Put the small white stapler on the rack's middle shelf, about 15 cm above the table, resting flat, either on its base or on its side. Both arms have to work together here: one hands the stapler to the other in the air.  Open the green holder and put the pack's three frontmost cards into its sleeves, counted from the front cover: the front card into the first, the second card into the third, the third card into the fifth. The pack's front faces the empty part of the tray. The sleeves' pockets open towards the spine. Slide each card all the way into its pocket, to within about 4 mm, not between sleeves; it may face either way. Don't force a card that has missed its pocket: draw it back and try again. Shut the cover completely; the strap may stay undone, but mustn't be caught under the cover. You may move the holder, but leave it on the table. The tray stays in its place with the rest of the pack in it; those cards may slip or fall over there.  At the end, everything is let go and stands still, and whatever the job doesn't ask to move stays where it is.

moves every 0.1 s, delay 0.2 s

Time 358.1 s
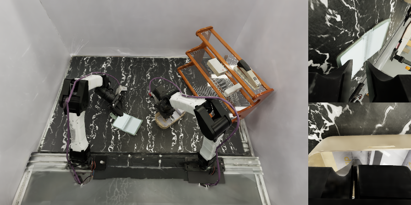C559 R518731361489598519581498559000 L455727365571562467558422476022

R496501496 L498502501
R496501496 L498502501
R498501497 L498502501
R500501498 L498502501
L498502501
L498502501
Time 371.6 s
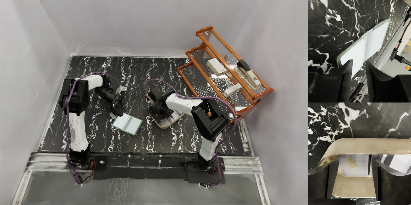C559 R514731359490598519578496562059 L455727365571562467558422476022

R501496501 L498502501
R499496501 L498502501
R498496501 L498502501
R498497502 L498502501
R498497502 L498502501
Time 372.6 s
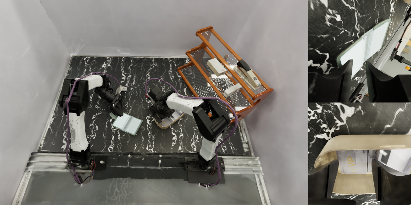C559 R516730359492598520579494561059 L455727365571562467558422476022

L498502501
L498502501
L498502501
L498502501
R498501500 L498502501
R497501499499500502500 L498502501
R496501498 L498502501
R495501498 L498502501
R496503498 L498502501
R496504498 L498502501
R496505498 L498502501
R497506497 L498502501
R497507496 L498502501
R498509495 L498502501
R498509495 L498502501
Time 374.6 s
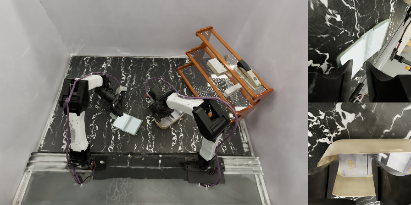C559 R514730360490597522579495561059 L455727365571562467558422476022

R502509492497500499500 L498502501
R502508493497500499500 L498502501
R502507494 L498502501
R501505497 L498502501
R500504498 L498502501
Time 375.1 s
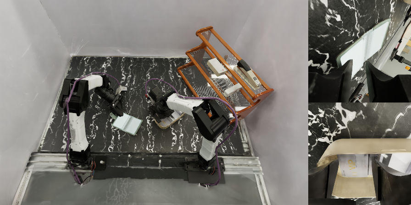C559 R515731359489597520579496561059 L455727365571562467558422476022

R500503499 L498502501
R501503499 L498502501
R501503499 L498502501
R501503499 L498502501
R500503499 L498502501
R501503499 L498502501
R501503499 L498502501
R501502499 L498502502
R501503499 L498502501
R501503499 L498502501
R500503499 L498502502
R500503499498499500500 L498502502
R500503499 L498502501
R500503498498498501500 L498502501
R499503498498498501500 L498502501
R499503498498498501500 L498502502
R499502498498498501500 L498502502
R499502498 L498502501
R499502498 L498502501
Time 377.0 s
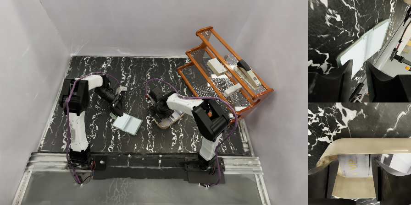C559 R515731359489597519579497561059 L455727365571562467558422476022

R499502498 L498502501
R499502498 L498502501
R499502498 L498502501
R499502498 L498502502
R500502499 L498502501
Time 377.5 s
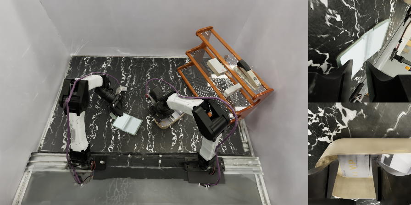C559 R515731359488597519579498561059 L455727365571562467558422476022

R500502499 L498502501
R500502499 L498502501
R499502498 L498502501
R499502498499498500491 L498502502
R499502498499498500491 L498502501
R499502498499498499494 L498502501
R500502499 L498502502
R501502499 L498502501
R501502499 L498502501
R501502499 L498502501
R501502499 L498502502
L498502502
L498502502
R501502499 L498502502
R501502499 L498502501
L498502501
R501502499 L498502501
R501502499 L498502502
R501500499 L498502501
R501499499 L498502501
R501498499 L498502502
R501497499 L498502501
R501495499501499498500 L498502502
R501494499 L498502502
R501494499 L498502502
R500494499 L498502501
R500494498 L498502502
R500494498 L498502502
R500495498 L498502502
R500495499 L498502501
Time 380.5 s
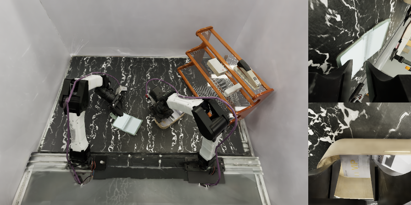C559 R514731359488598518579499561052 L455727365571562467558422476022

R501495500 L498502501
R501495501 L498502502
R499495503 L498502502
R498495505 L498502501
R497496506 L498502501
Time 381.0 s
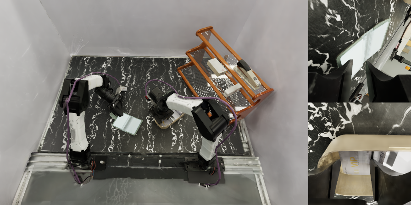C559 R515731357490598516578498562052 L455727365571562467558422476022

R498497505 L498502502
R498497504 L498502502
R499497504 L498502502
R499498504 L498502502
R499498503 L498502502
R498499503 L498502501
R498499503 L498502501
R499500502 L498502501
R499501501501500500500 L498502502
R500502501 L498502502
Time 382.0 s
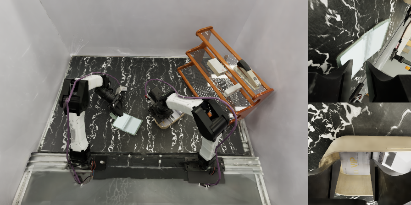C559 R514731358489598517578498562052 L455727365571562467558422476022

R500503500501501499500 L498502501
R500504500 L498502501
R500504499 L498502501
R500504498 L498502502
R500504498 L498502502
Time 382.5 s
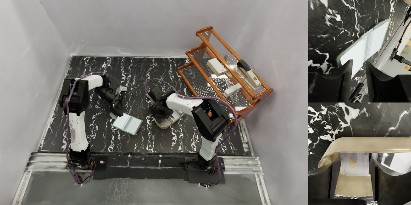C559 R514730359490598519578497562052 L455727365571562467558422476022

R500505497 L498502501
R500505497 L498502501
R500504497 L498502501
R501504496 L498502502
R502505496 L498502502
R502505497 L498502501
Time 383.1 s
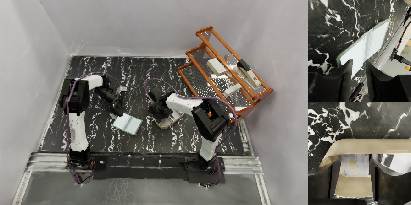C559 R514730359489597520578496562052 L455727365571562467558422476022

R502504497 L498502502
R502503497 L498502502
R502503498 L498502502
R502503498 L498502502
R501502499 L498502501
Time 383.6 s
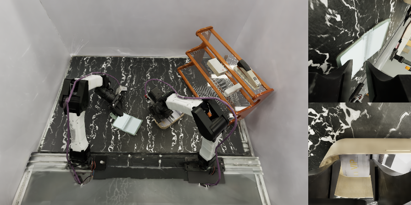C559 R514731358489598519579496562052 L455727365571562467558422476022

R501502499 L498502501
R501502499 L498502502
R501502499 L498502501
R501502499 L498502502
R501502499 L498502502
R501502499 L498502502
R501501499 L498502501
L498502501
L498502501
R503501501500500499500 L498502502
R505501502 L498502502
R506501504501500498500 L498502502
R508501505 L498502501
R508501505 L498502502
R508500505 L498502502
R508501505 L498502502
R508500505 L498502501
R508500505 L498502502
R508499504 L498502502
R508499504 L498502502
R507498504 L498502502
R507498504 L498502502
R507497504 L498502502
R507497504 L498502501
R506496504 L498502501
R506495503 L498502502
R505494502500500499500 L498502502
R505494503 L498502502
R505494503 L498502502
R505494502 L498502502
R505494503 L498502502
R505494502 L498502501
R505494502 L498502501
R503495502 L498502502
R500495502 L498502502
R498495502 L498502501
R496495502 L498502502
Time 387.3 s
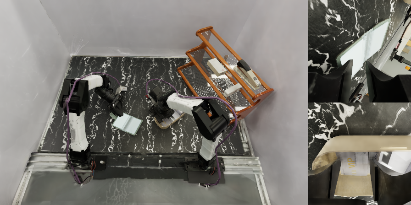C559 R517731358492598518579496562052 L455727365571562467558422476022

R495495503502500502500 L498502502
R494495503502500502500 L498502502
R494496503502500502500 L498502502
R495496503502500502500 L498502501
R496497502 L498502501
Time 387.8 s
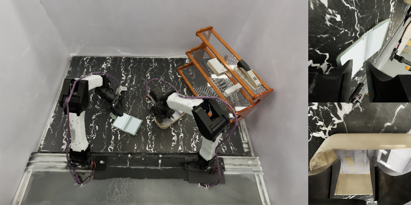C559 R517730359492598518579495562052 L455727365571562467558422476022

R497498501 L498502502
R497498501 L498502502
R497498501 L498502502
R497498501 L498502502
R497499501 L498502502
R498500501 L498502502
L498502502
L498502502
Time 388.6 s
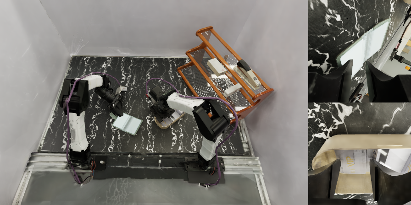C559 R516730359491598519579495562052 L455727365571562467558422476022

L498502502
L498502501
L498502502
R499501498499500501507 L498502502
R498501497499499501507 L498502502
R497501496499499501506 L498502502
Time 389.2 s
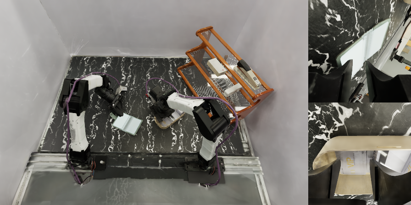C559 R516730360491598520579495561053 L455727365571562467558422476022

R497501496 L498502502
R497501495498499501500 L498502502
R497501495 L498502502
R498501495 L498502502
R498501496 L498502502
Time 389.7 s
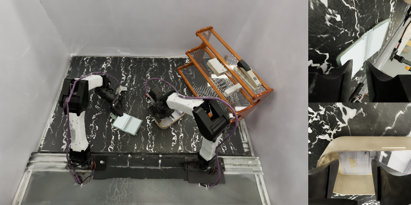C559 R515730359490598520578496562058 L455727365571562467558422476022

R499501496 L498502502
R499501497 L498502502
R499501497 L498502502
R499501497 L498502502
R500501497 L498502502
R500501498 L498502502
R500501498 L498502502
R501501498 L498502502
L498502502
L498502501
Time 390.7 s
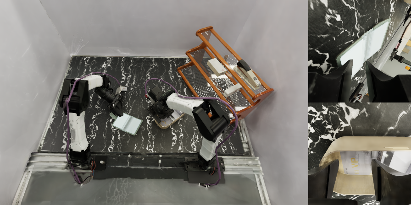C559 R514730359489598519578497562058 L455727365571562467558422477022

L498502502
L498502502
L498502502
L498502502
L498502502
R501502499 L498502502
R501502499 L498502502
R501503499 L498502501
R501504499 L498502502
R501505499 L498502502
R501506499 L498502502
R501507499 L498502502
R501508499 L498502502
R501509499 L498502502
R501509500 L498502502
R500508500 L498502502
R500508501 L498502502
R500508501 L498502502
R499507501 L498502502
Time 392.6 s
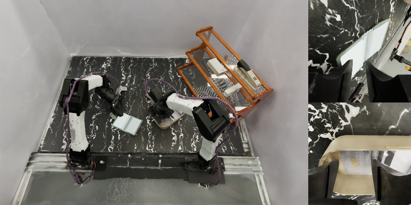C559 R515730358490598518578497562058 L455727365571562467558422477022

R499506501 L498502502
R499505502 L498502502
R500504501 L498502502
R500503500 L498502502
R500503500 L498502502
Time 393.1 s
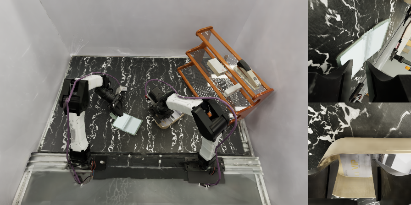C559 R514731358489598519578497562058 L455727365571562467558422477022

R500503500 L498502502
R500503500 L498502502
R500503500 L498502501
R500503500 L498502502
R500502500 L498502502
R500502500 L498502502
R500502500 L498502502
R500502500 L498502502
R500502500499500501500 L498502502
R500502500 L498502502
R500502500 L498502502
R500502500 L498502502
R500502500 L498502502
R500502500 L498502502
R500502500 L498502502
R500502500 L498502502
R500502500 L498502502
R500502500 L498502502
R500502500 L498502502
R500502500 L498502502
R500502500 L498502502
R500502500 L498502502
R500502500 L498502502
R500502500499500501490 L498502502
R499502499499500501490 L498502502
R500502500499500501493 L498502502
L498502502
R501502500 L498502502
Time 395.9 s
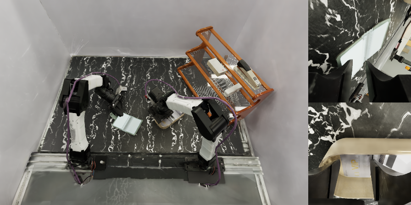C559 R514731358488598518578498562053 L455727365571562467558422477022

L498502502
R500502499499500500506 L498502502
R500502499 L498502502
L498502502
L498502502
L498502502
L498502502
L498502502
L498502502
L498502502
R500500500500500501500 L498502502
R499498500 L498502502
R499497500 L498502502
R499495501501500502500 L498502502
R499494501 L498502502
R498492501 L498502502
R499490502 L498502502
R499488502501500501500 L498502502
R500486503501500500500 L498502502
R501484503500500499500 L498502502
R501484503 L498502502
R500484504 L498502502
R501485503 L498502502
R501485503 L498502502
R501485503 L498502502
R501485503 L498502502
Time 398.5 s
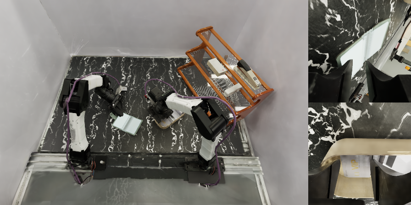C559 R514731358489598517578498562053 L455727365571562467558422477022

R501486503 L498502502
R501490502 L498502502
R502493500 L498502502
R501494500 L498502502
R500494501 L498502502
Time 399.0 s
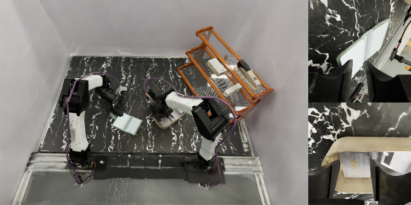C559 R514729359490598517578498562053 L455727365571562467558422477022

R499494502 L498502502
R498496502 L498502502
R499499501 L498502502
L498502502
L498502502
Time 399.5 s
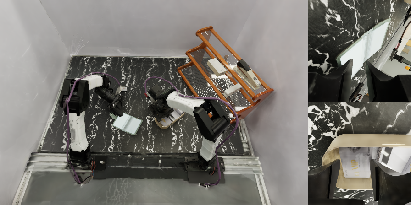C559 R514727359489598518578497562053 L455727365571562467558422477022

L498502502
L498502502
L498502502
L498502502
L498502502
L498502502
L498502502
R499496501 L498502502
R499492501 L498502502
R500486501 L498502502
R500481501 L498502502
R500477497 L498502502
R500474494 L498502502
R497475488499507499500 L498502502
R494477483499514499500 L498502502
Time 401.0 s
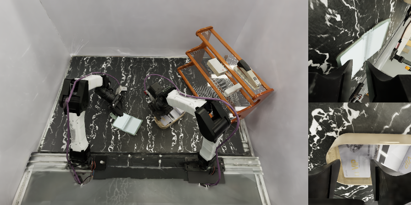C559 R513722360488597519578497562053 L455727365571562467558422477022

R490481475499522499500 L498502502
R487485471499527498500 L498502502
R486489469499531498500 L498502502
R486492469499533498500 L498502502
R486496469500535497500 L498502502
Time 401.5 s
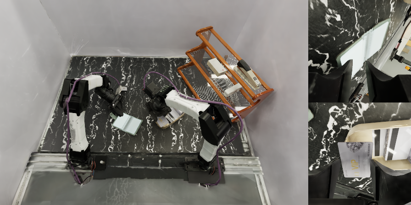C559 R506715352491597521590499544053 L455727364571562467558422477022

R485499468500536497500 L498502502
R484502468501536497500 L498502502
R485506469501536497500 L498502502
R487513471500536496500 L498502502
R489518474500536495500 L498502502
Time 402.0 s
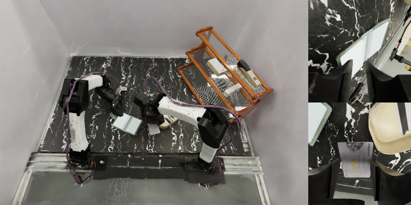C559 R497714339497597522599501511053 L455727364571562467558422477022

R492525478500536494500 L498502502
R495527482500533494500 L498502502
R499523488501527494500 L498502502
R503522492501523494500 L498502502
R505522495501519494500 L498502502
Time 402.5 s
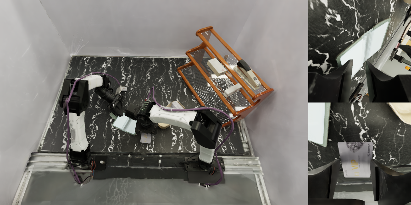C559 R491720331504598521597501477053 L455727364571562467558422477022

R507523495501516493500 L498502502
R508523494501513493500 L498502502
R510521495501510492500 L498502502
R511521495501507492500 L498502502
R511522497501504492500 L498502502
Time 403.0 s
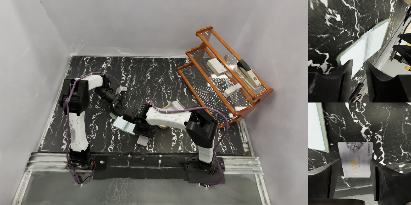C559 R490723330507598519593501463053 L455727364571562467558422477022

R511523497501503492500 L498502502
R511523496501502492500 L498502502
R512520496501502492500 L498502502
R512518497501501493500 L498502502
R512516498501501493500 L498502502
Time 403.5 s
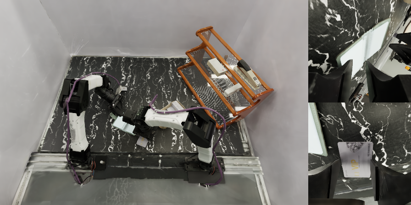C559 R489726330508598519592501460053 L455727364571562467558422477022

R512515498501501493500 L498502502
R512514498501501492500 L498502502
R513513498501501492500 L498502502
R512512498501501493500 L498502502
R509508498501501495500 L498502502
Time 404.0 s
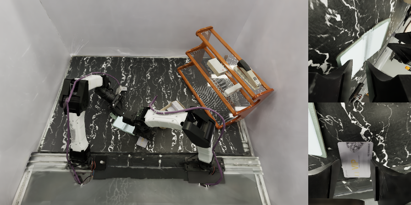C559 R490727330509598520592500460053 L455727364571562467558422477022

R505503499 L498502502
R502500500 L498502502
R502499499 L498502502
R502499499 L498502502
R502499499 L498502502
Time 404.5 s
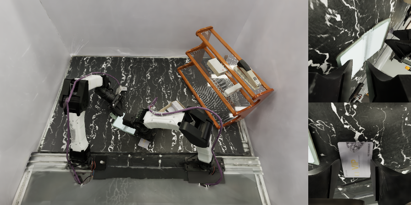C559 R491730329513597521591497459053 L455727364571562467558422477022

R502499499 L498502502
L498502502
L498502502
L498502502
L498502502
L498502502
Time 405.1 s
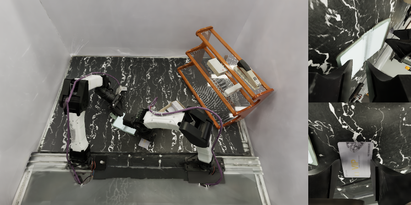C559 R492730329514597521591496459053 L455727364571562467558422477022

L498502502
R499502500 L498502502
R499504500 L498502502
R499506500 L498502502
R499508500 L498502502
R499509500 L498502502
R497509501 L498502502
R496509501 L498502502
R495508501 L498502502
R496507501 L498502502
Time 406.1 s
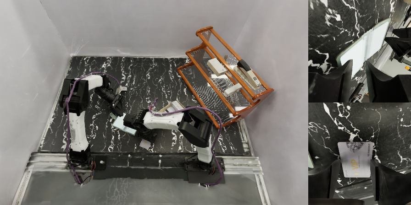C559 R493731329515597520591494459053 L455727364571562467558422477022

R495506501 L498502502
R496506501 L498502502
R496505501 L498502502
R496505501 L498502502
R496505501 L498502502
R497505501 L498502502
R497505501 L498502502
R497505500 L498502502
R497505500 L498502502
R497505501 L498502502
R497505501 L498502502
R497505501 L498502502
R497505500 L498502502
R497505500 L498502502
R497500500500499501514 L498502502
R498496501500499501509 L498502502
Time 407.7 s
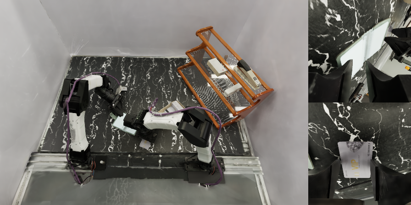C559 R493732329515597520591494459053 L455727364571562467558422477022

R498487502500500501507 L498502502
R500500500500500500500 L498502502
L498502502
L498502502
L498502502
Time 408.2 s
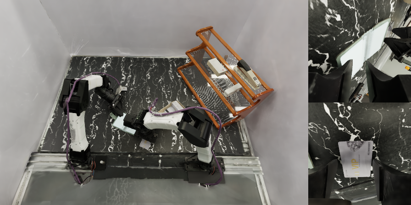C559 R493732329515597520591495459063 L455727364571562467558422477022

R502491500 L498502502
R502483500 L498502502
R503474503499497501500 L498502502
R503466505499494502500 L498502502
R505459510500487503500 L498502502
R505454514500480504500 L498502502
R509454520500475504500 L498502502
R512457522500472503500 L498502502
R516464525499471503500 L498502502
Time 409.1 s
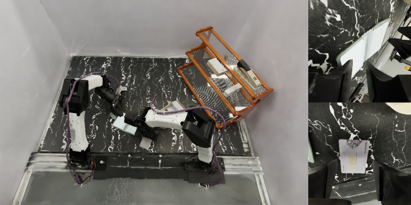C559 R495725332512597521596494472063 L455727364571562467558422477022

R518468526499469503500 L498502502
R518471528499468504500 L498502502
R518473529500468504500 L498502502
R518477529500467505500 L498502502
R517480529500467505500 L498502502
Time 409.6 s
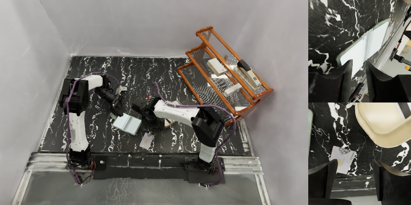C559 R504719342507598521600493503063 L455727364571562467558422477022

R517483530500466506500 L498502502
R517486531501466506500 L498502502
R516490530501466507500 L498502502
R513492527502468507500 L498502502
R506491520502474507500 L498502502
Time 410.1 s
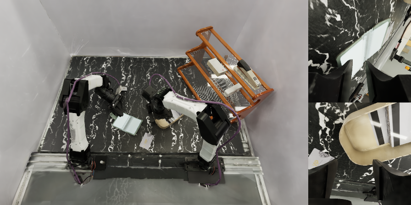C559 R513718353499598518593494536063 L455727364571562467558422477022

R501494516503480507500 L498502502
R498497513503485507500 L498502502
R498500512503489506500 L498502502
R497498510502493506500 L498502502
R495498509502496506500 L498502502
